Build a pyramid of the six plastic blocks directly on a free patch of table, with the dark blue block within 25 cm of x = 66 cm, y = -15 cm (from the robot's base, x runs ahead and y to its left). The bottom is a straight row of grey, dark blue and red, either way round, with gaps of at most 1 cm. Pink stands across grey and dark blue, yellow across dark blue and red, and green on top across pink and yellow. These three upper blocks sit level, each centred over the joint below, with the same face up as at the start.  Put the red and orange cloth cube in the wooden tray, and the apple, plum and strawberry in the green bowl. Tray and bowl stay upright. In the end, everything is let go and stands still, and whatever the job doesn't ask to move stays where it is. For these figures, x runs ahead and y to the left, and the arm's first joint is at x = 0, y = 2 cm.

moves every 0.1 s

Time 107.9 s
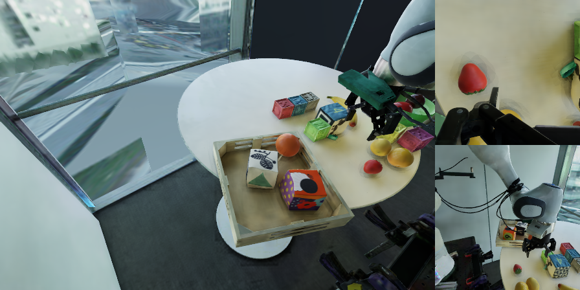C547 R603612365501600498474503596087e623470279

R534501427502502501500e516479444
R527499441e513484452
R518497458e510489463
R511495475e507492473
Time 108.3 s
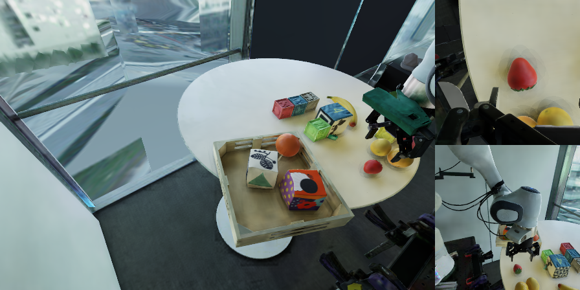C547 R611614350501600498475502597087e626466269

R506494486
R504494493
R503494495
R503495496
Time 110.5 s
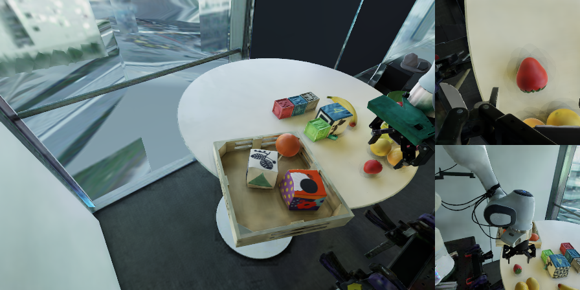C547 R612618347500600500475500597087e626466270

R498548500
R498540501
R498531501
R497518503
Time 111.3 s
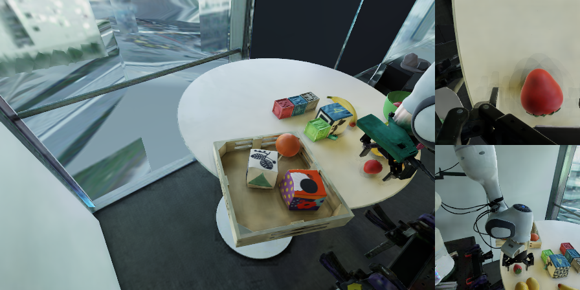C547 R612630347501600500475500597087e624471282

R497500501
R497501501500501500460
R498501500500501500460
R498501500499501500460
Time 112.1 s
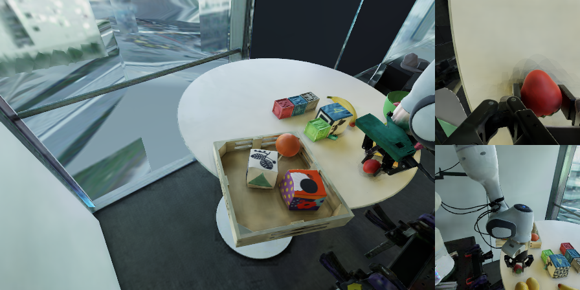C547 R612630347500600500475500597044e623471282

R499486498500501500460
R502468500500502500460
R505451502500503500460
R515437509500510500490
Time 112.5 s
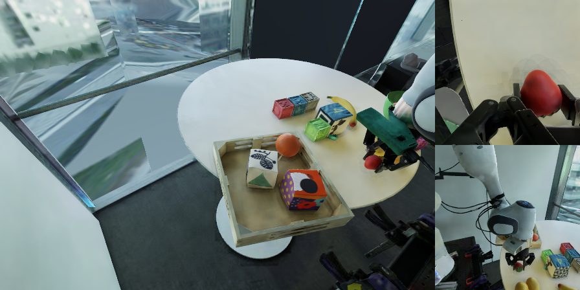C547 R612625349501600499478501598044e624469278

R525430515501517500490
R525446511501515500490
R519466504501509500490
R512484497500504500490
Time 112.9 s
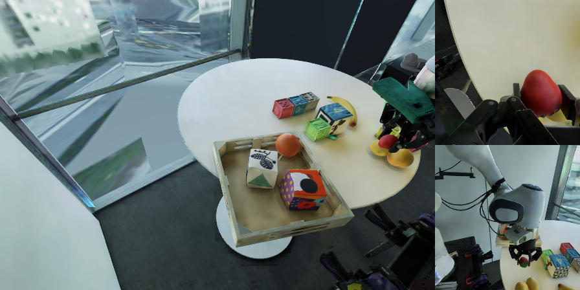C547 R616610353500600500490500600044e628465267

R508495494
R507498494
R507498495
R506498496
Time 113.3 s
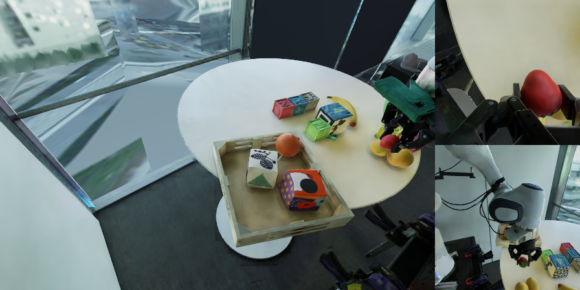C547 R617610353500600499491501600044e628465266

R505497497
R503497498
R502497498
R501497499
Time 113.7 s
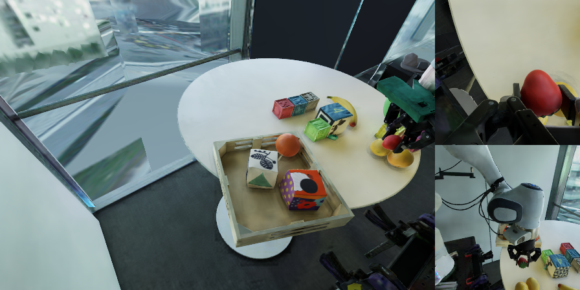C547 R618609352500600499492501600044e628465265

hold
hold
hold
hold
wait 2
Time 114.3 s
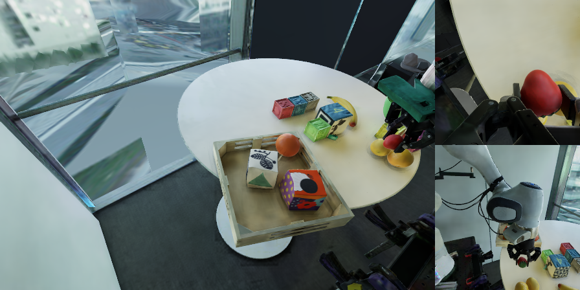C547 R618609352500600500492500600044e629465265

hold
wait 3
R503500505500503500490e500501505
R512498519500509500490e500503512
R525494539500520500490e502506524
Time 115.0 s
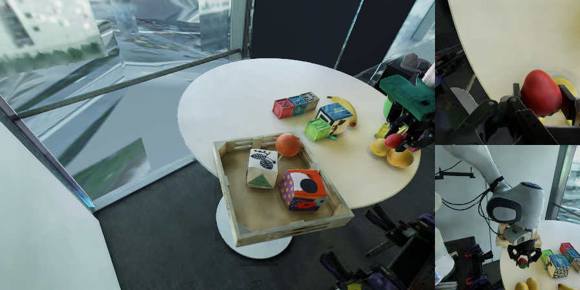C547 R620608353500600500495500600044e629465266

R542491560499531501490e504511538
R559490577499540501490e506517552
R574492586499547501490e510523563
R584496588498550501490e514528569
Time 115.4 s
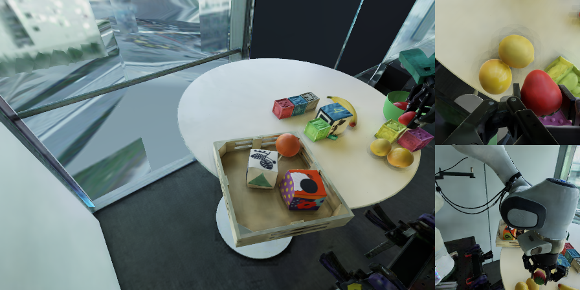C547 R640602372500600501533499594044e632468274

R588499583498551501490e518533570
R587502575498548501490e521536567
R579504564499543501490e521536559
R563506551499536502490e519533549
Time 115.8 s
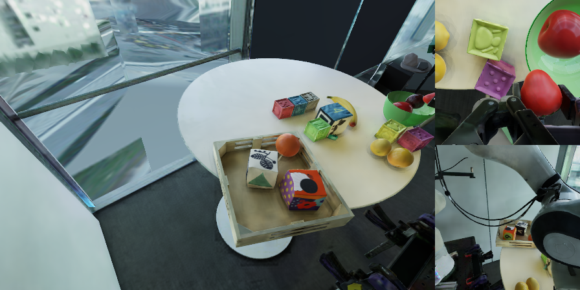C547 R669599390502600500571499570044e638474288

R540507538499526502490e513526537
R516508527499516502490e507519526
R500507519500509502490
R491506514500505502490
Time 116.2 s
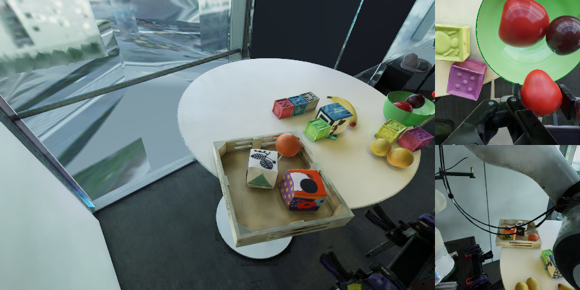C547 R679600395502600499581499558044e641479295

R489505511500504502490
R489505510500503502490
R489505510500503502490
R490505509
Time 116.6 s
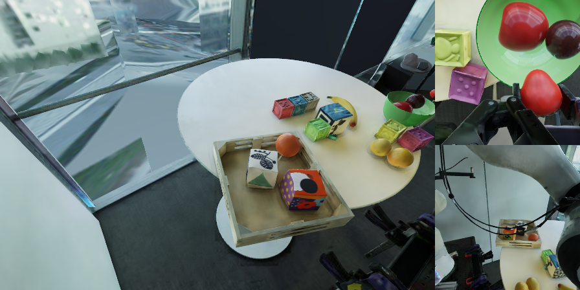C547 R678600396501600499582500557044e641480296

R493505506
R497503503
hold
hold
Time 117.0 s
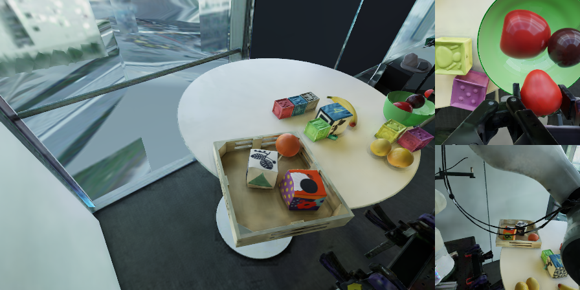C547 R676601398500600499583501556044e641481297

R501498499
R501498499
R501499498
R501499498
R501499498
R501499498
R501499498
R501499498
R504514499
R506528499
R506528500
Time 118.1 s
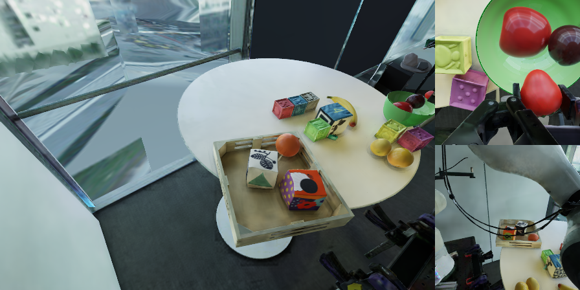C547 R677603397500600498583501555044e641482298

R505539502
R503545504
R501542505
R500535505502498500490
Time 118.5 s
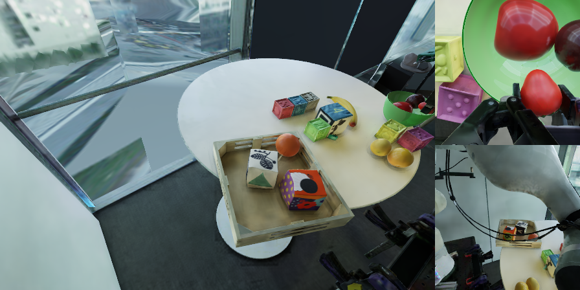C547 R678614396500600497584502554044e642485302

R499527506503497500490
R499516506503497500490
R499509506503497500490
R499505505502497500490
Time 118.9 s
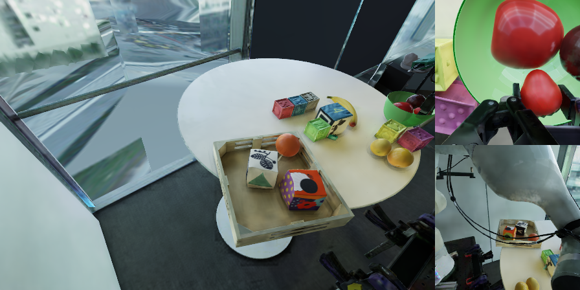C547 R678619397500600497584501554044e642488305

R499504505502497501490
R499504505502497501514
R499504505502497501512
R500504504502498500512
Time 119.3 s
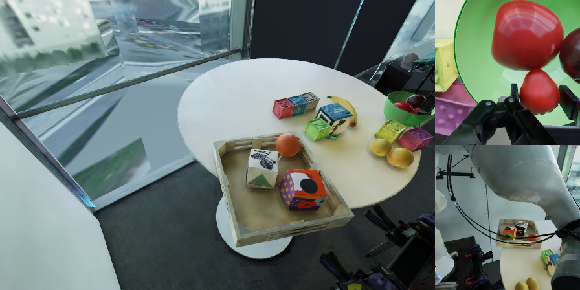C547 R678619397500600498584501555052e642488305

R500503503501498500507
R500487501
R499470500
R498460497500502500500
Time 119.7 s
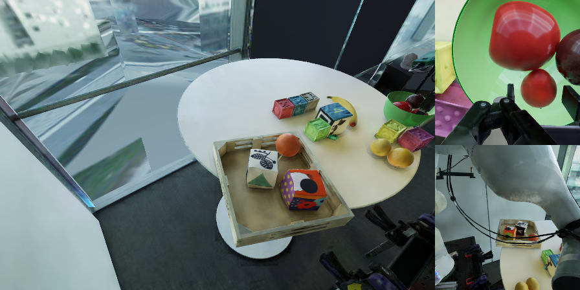C547 R678617399500600500583500556056e642487304

R495454491499504500500
R490452481499509500531
R487452473498514500531
R488465472497512499529
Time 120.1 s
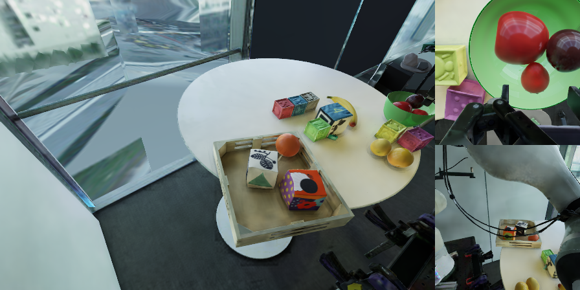C547 R676605398498600502586500551071e642482299

R491477475497508499520
R494488480497505498512
R498495484497504498500
R499497486497504498500
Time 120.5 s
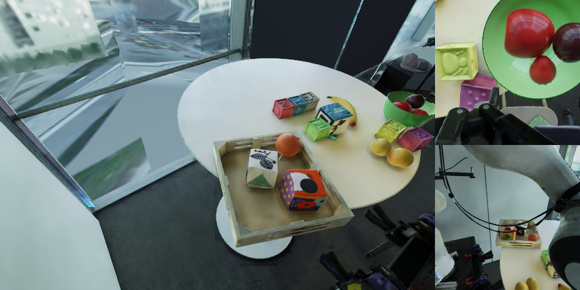C547 R674602395498600501588501548087e641479295

R500496488497503497500
R499494491498502498500
R498494494
R499495496
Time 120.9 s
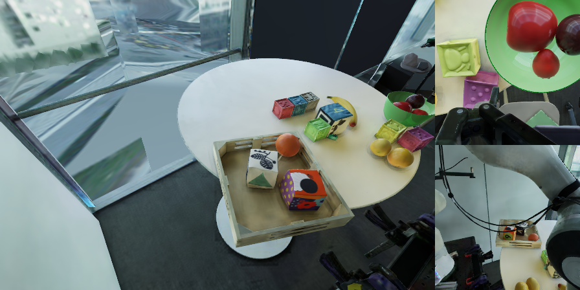C547 R674601393500600500589501546087e639478294

R501498498
R501500499
hold
R500502501
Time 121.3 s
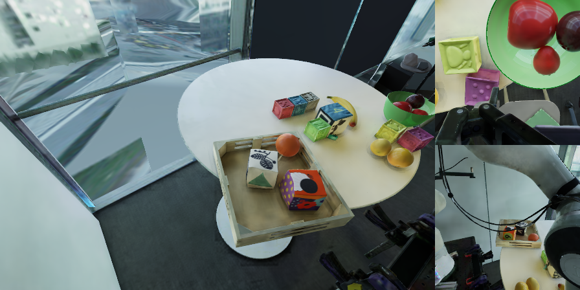C547 R674600392500600499589501546087e639477293

R500501502
R500501502
R500501502
R500501502
R500501502
R500501502
R500501502
R497504497500501500500e500499499
R487511484500504500500e498495492
R475520467500507500500e496489483
R464525451501509500500e494483473
R461523444501509499500e493480467
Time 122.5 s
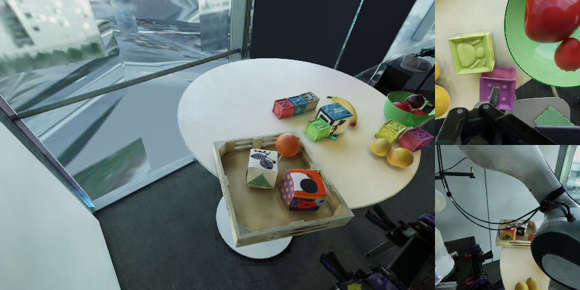C547 R668607385499600497591502541087e638476291

R467514450502508499500e494481467
R479503466502505500500e496485473
R490496481503503500500
R498493492503502500500
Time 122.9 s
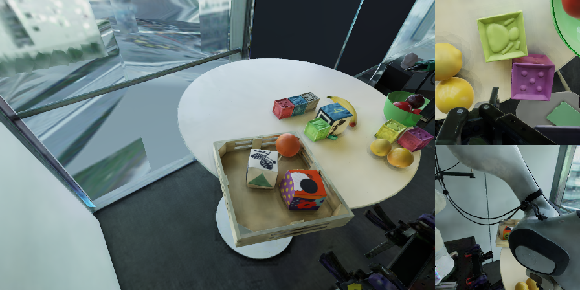C547 R661611375500600497593502537087e637473286

R500494497503502500500
R501495498503502500500
R501497499
R501497498
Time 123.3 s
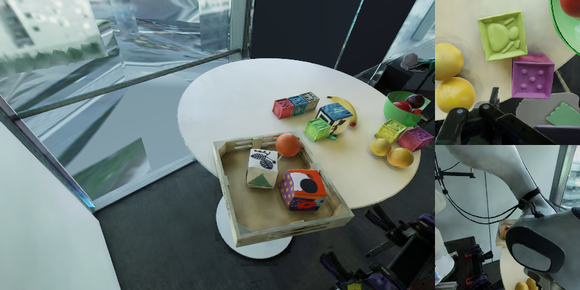C547 R661610374500600499593501536087e637472284

R501498498
R501498499
hold
hold
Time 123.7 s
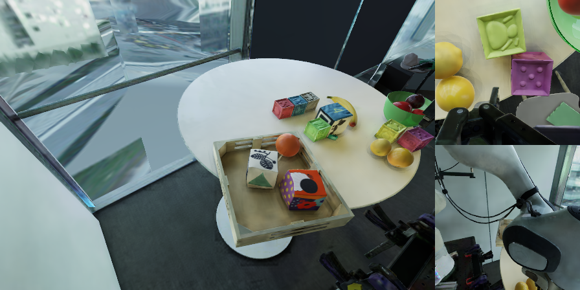C547 R662609374500600500594500535087e637471283

hold
R498501501
R498501501
hold
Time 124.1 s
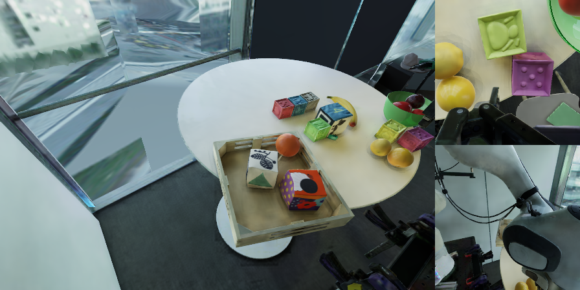C547 R661609374500600500594500535087e637472283

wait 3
R501516501
R501531501
R501535501
R501541501
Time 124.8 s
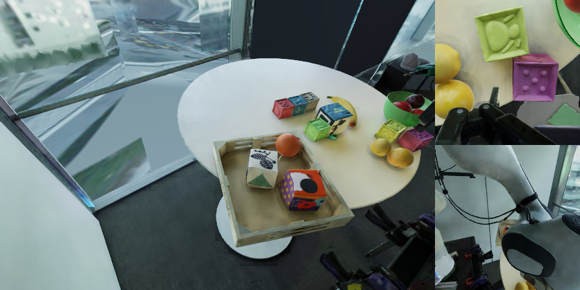C547 R661615373500600500594500534087e638473286

R501543502
R502535503
R502527503
R502516504
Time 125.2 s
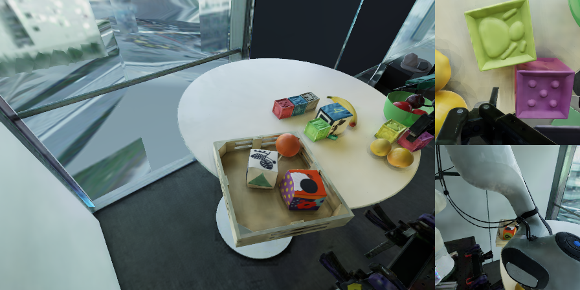C547 R661625372500600500594500533087e638477292

R502508506
R502503506
R502502506
R502502506500498500460
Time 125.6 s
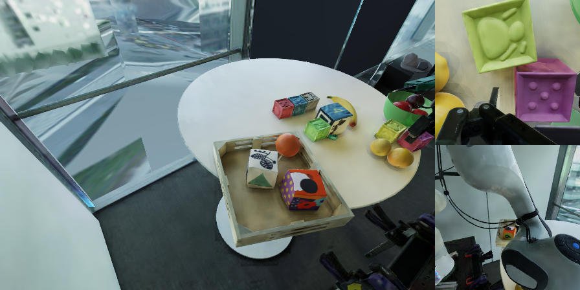C547 R661625373500600500594500533086e638477293

R502503506500498500460
R501503505499498500460
R501503503499498500460
R501503501499499500460
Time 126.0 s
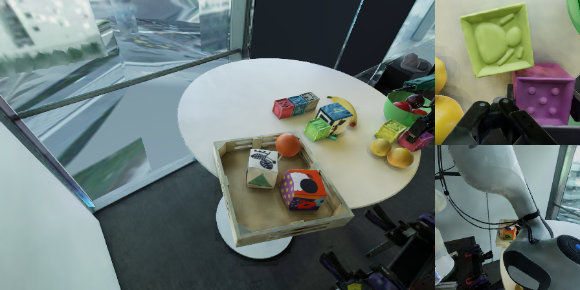C547 R661626374500600500594500535053e638478294

R500502500499500500460
R500495499499500500460
R500488499499500500460
R500468498499500500460
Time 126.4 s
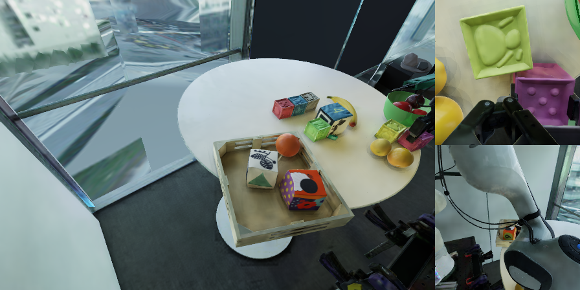C547 R661625375500600500594500535050e638478293

R500449498
R498439498499498500490
R495436497500497499490
R487438499500491499490
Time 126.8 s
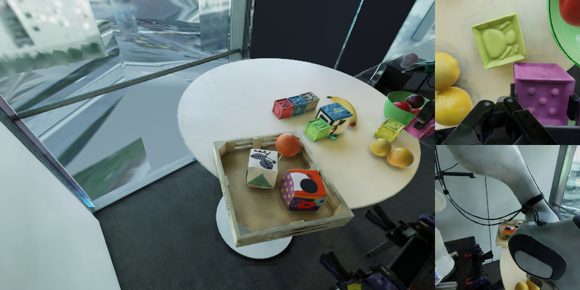C547 R661611377498600500593501536050e638474287

R480442502499485498490
R482459500499487498490
R488474498499492498490
R495488494499496498490
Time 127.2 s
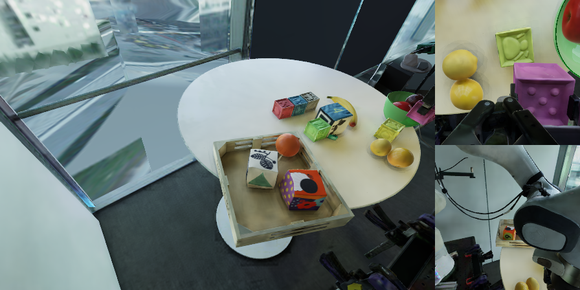C547 R656600380498600501589501546050e636470281

R500495492498498498490
R501496492
R502496492
R501495494
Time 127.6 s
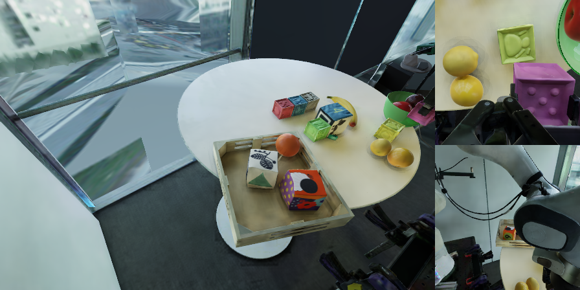C547 R656600379499600499588501548050e636470281

R500495495
R500495496
R500497497
R500499497
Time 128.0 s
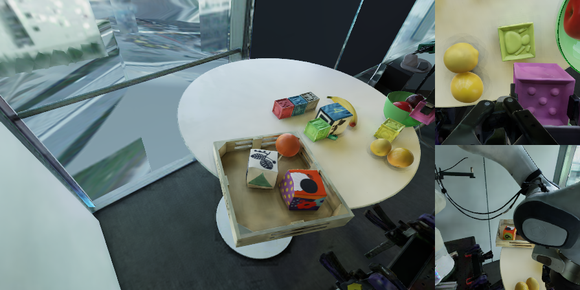C547 R656599378500600499588501548050e636470280

R499501498
R499501499
hold
hold
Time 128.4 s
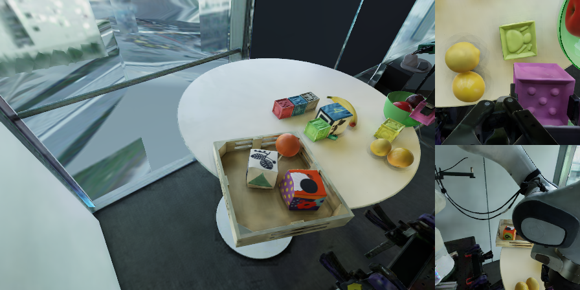C547 R656599377500600499588501547050e635469279

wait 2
R498500505501498500490e500501502
R491499516501492500490e498504509
R478497532500483499490e496509519
R463496551500471499490e492515531
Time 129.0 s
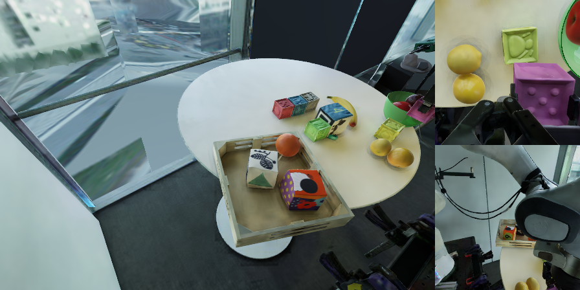C547 R652597381501600500584499554050e634470280

R447498567499462499490e489524545
R431503578498454499490e485532556
R419508583497449499490e482540564
R409512582497446500490e478548567
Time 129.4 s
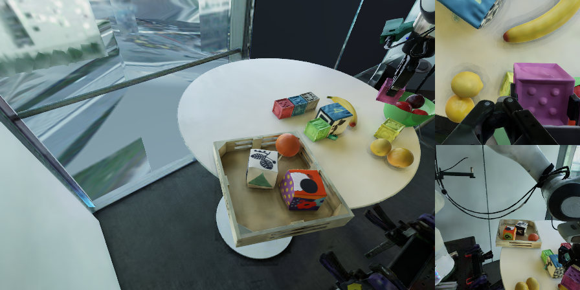C547 R631594399503600501552497585050e629476290

R403515577496445500490e475553566
R401517569496446501490e474557562
R404518560497449502490e474558556
R412518550497454502490e475557549
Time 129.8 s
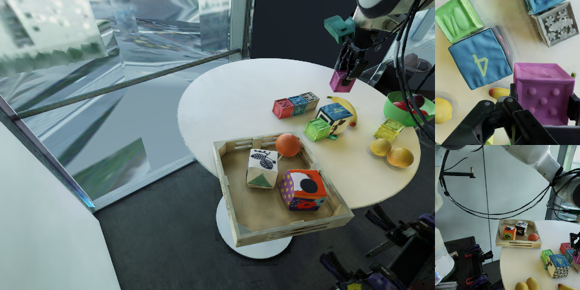C547 R600595416503600501502498600050e621487304

R425517540497460502490e478554542
R441516532497468502490e483547534
R461514524497477503490e489538526
R481512518498486503490e496528519
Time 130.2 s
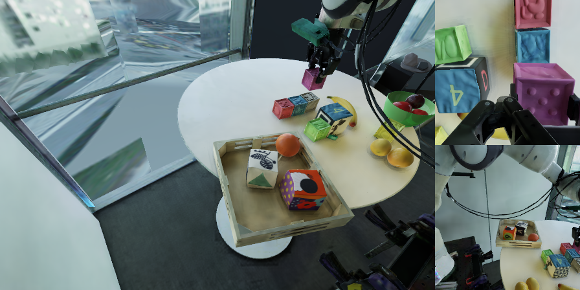C547 R582597423502600501473500596050e615496311

R494510513498492502490
R499509509498495502490
R500508506498496502490
R500508505498496502490
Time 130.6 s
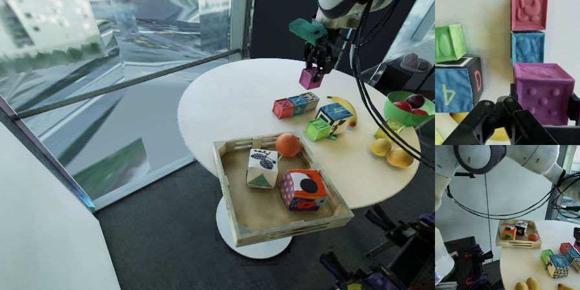C547 R581598424502600501470499595050e615499312

R500508504498497502490
R500508504498498502490
R499506503
R498504502
